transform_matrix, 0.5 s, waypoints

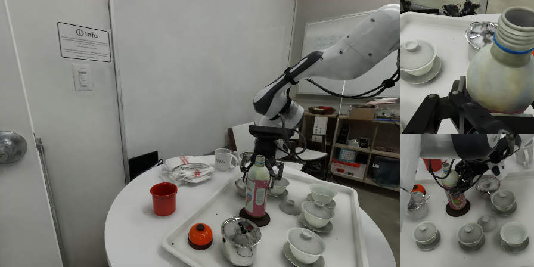R 631 73 125, -21 82 -53, 97 26 1, 67. Camera 425 611 435, 61 -75 -26, -77 -64 2
matrix: -0.145 0.967 -0.211 0.631 0.514 0.256 0.819 0.073 0.846 0.011 -0.534 0.125; gripper: 0.067

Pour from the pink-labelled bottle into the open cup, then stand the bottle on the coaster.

matrix: -0.143 0.965 -0.222 0.629 0.519 0.264 0.813 0.073 0.843 0.001 -0.538 0.149; gripper: 0.027
